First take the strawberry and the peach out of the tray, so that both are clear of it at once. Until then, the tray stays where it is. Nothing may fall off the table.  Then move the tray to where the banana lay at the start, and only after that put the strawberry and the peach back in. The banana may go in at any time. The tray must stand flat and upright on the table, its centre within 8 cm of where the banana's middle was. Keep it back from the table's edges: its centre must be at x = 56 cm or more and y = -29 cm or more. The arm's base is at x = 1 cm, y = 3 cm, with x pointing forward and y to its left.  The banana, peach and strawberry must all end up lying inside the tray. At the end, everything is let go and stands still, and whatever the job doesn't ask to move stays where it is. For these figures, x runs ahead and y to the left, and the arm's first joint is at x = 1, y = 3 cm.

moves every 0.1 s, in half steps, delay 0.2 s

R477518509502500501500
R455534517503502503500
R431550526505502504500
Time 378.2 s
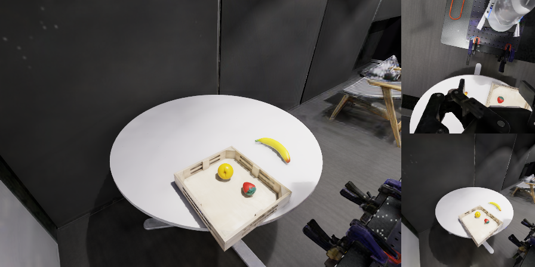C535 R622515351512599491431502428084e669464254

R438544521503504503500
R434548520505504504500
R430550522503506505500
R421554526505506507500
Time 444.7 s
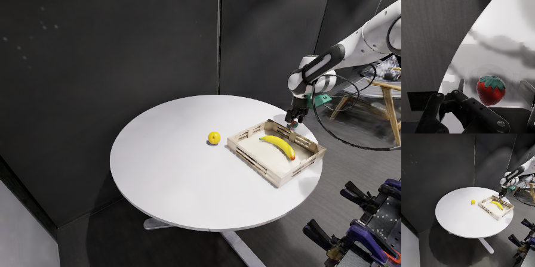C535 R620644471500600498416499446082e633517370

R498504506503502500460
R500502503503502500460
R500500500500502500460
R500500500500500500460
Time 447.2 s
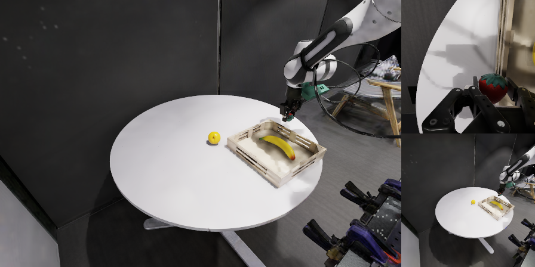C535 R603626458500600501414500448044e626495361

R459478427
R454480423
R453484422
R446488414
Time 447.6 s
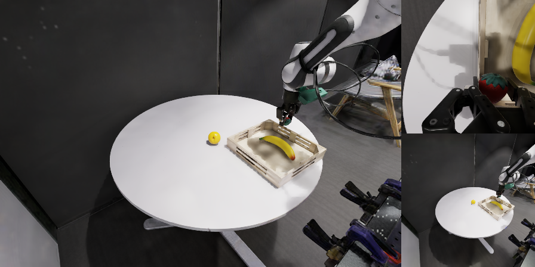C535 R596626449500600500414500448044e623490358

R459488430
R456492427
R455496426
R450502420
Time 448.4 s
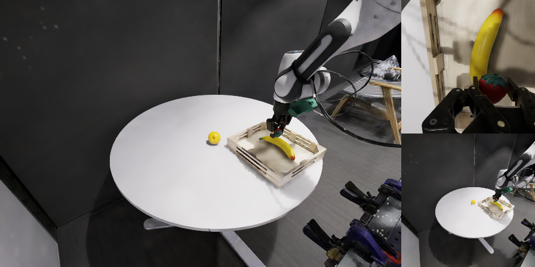C535 R581630432500600500414500449044e616486352

R465510442
R470518452
R478522464
R483528470
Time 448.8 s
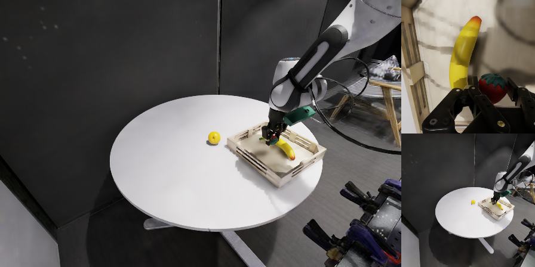C535 R575634424500600500414500449044e613486351

R485530474
R487528479
R487524481
R489518485
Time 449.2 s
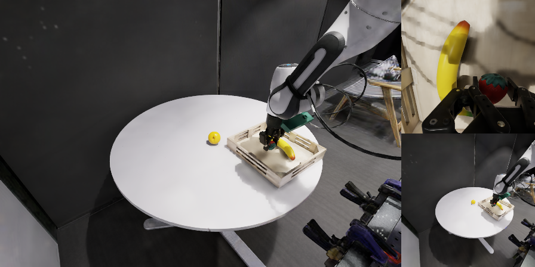C535 R573638420500600500414500449044e611487351

R489516485
R490510490
R494510492
R495512496
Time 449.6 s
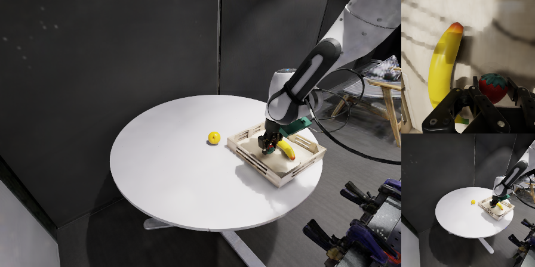C535 R572641418500600500414500449044e609489352

R497510497
R497508497
R496504499
R496500502501498498523
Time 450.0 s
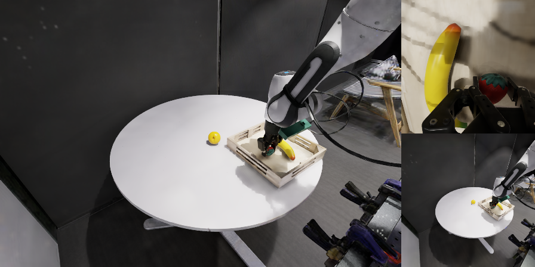C535 R572643418500600500414500449044e609490352

R496500502501498498523
R496498502500498497523
R496498502498498499516
R497500500498498499507
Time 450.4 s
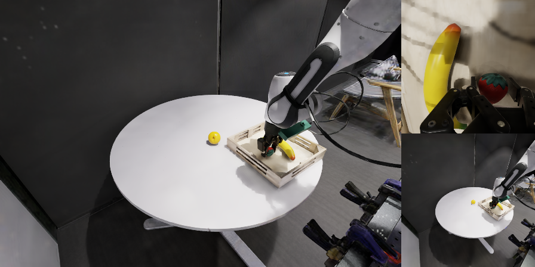C535 R572643418500600500414500448060e609490352

hold
hold
hold
hold
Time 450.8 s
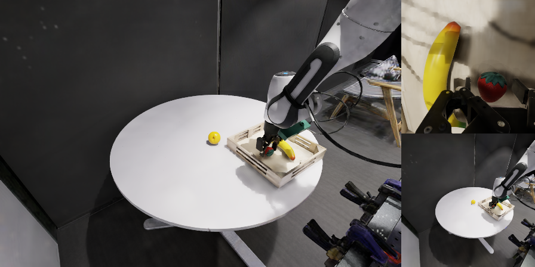C535 R571643418500600501415500448066e609490352

hold
hold
hold
hold
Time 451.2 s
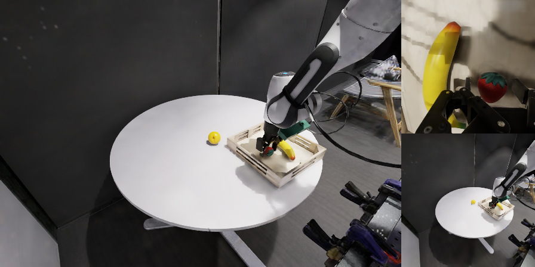C535 R571643418500600500415500448066e609491352

hold
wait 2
R489458504
R481416507
R455390520503498503500
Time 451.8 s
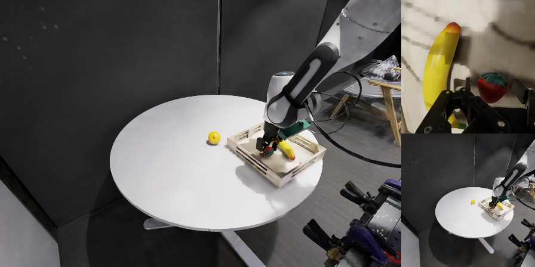C535 R571643418501600499415500448066e609490352

R435374529506498505500
R423392530508498506517
R419420529508498506517
R425448528506498505515
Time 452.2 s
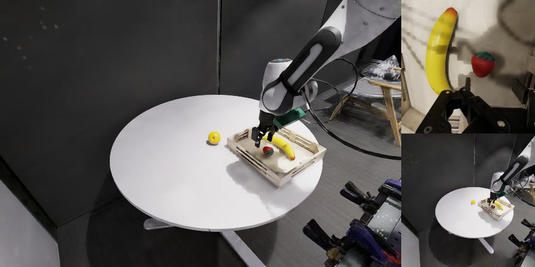C535 R562629423499600502416500446069e609486349

R423472530505498504505
R421484536506498505500
R419492542506498505500
R415502546507498504500
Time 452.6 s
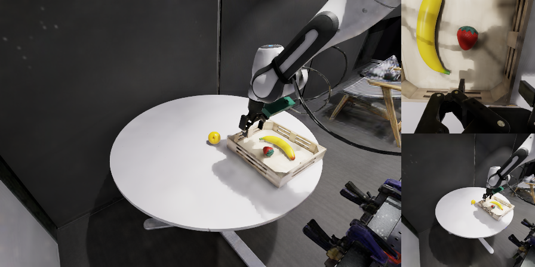C535 R551621427496600506417500444083e606485347

R412508549507498504500
R412510549507498504500
R411514551507498504500
R413514552507498504500
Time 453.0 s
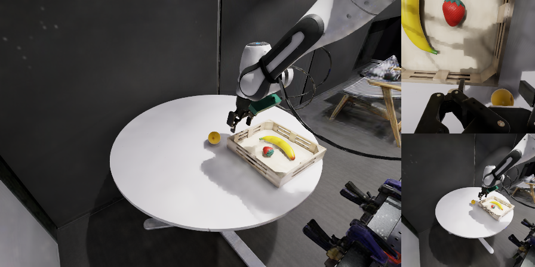C535 R538620433493599509418500443083e602491348

R417516553506498505500
R439514543505500504500
R447514539505500504500
R454512534
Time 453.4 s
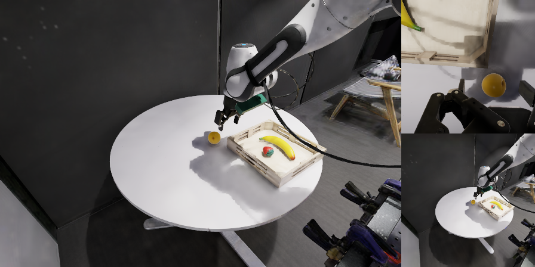C535 R526621438491599512419500441083e597498350

R456510531
R459508528504500501500
R464508525
R469506521
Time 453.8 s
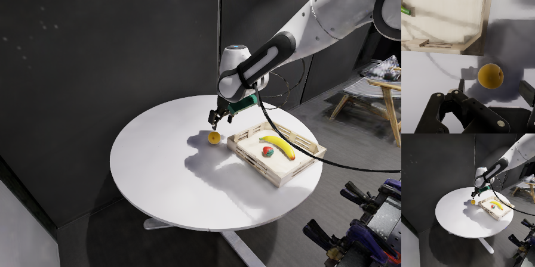C535 R521622441490599513419500441083e595505351

R473506520503500503500
R476506519
R478506518
R480506515
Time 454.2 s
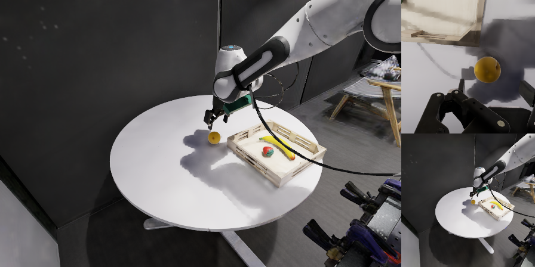C535 R517623443489598514420500441083e593509352

R484504513
R490504510
R492502506
R495502506
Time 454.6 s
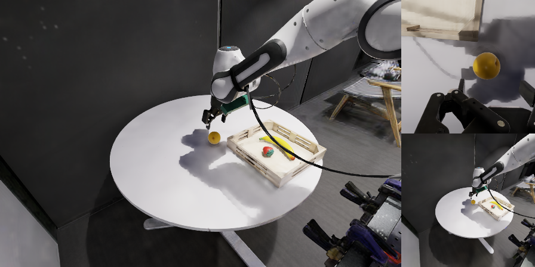C535 R515623445489598514420500440083e593511352

R496502505
R496502505
hold
hold
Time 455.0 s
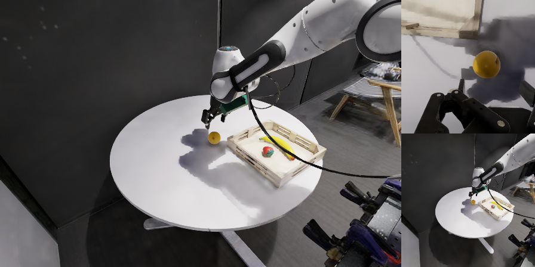C535 R515623445489598514420500441083e592512352

hold
hold
hold
hold
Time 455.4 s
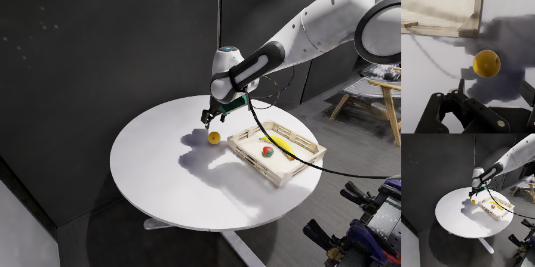C535 R514624446489598515419500441083e592513352

R503528497
R503554497
R503570497
R499558502
R495550506
R491540511507500504500
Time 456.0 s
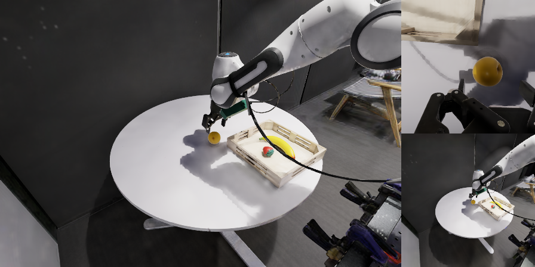C535 R516631444491599512419500441083e592516353

R490536512507500504500
R491532514507500504500
R494528513507500504500
R494524513507500504500
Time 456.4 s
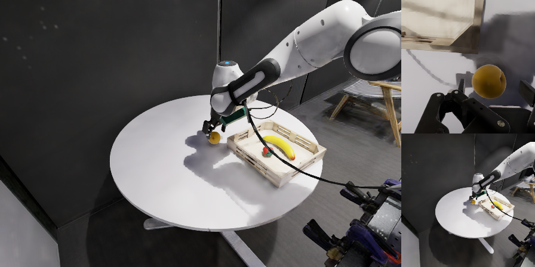C535 R515637443490599512419500441083e591521353

R496520515506500502500
R494520513506500502500
R494520513506500502500
R495516512506500502500
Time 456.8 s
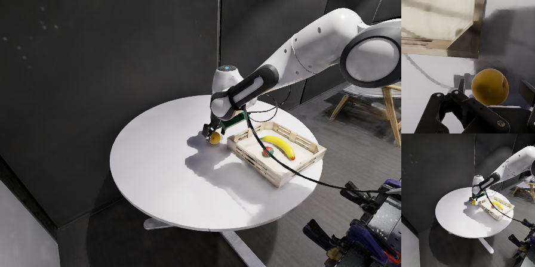C535 R515641443490599513419500441083e591524354

R495510512506500502500
R497504513506500502500
R497500513506500502500
R497500513506500502500
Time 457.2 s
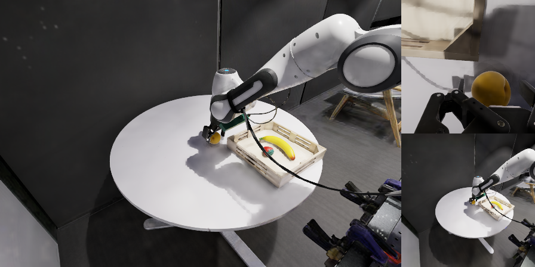C535 R515643443490599513419500441083e591526354

R498500512506500502460
R498502509506500502460
R499502504504500501460
R499502502502500501460
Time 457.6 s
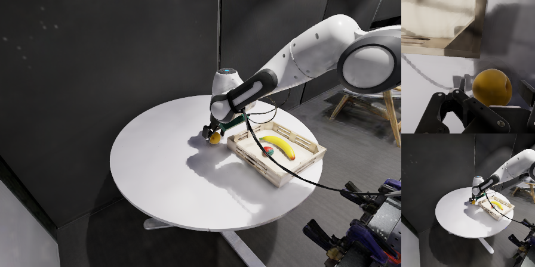C535 R515642445489598514419500441071e591526354

R501500498500500500460
R503502497500500500460
R503502497500500500460
R503502497500500500460
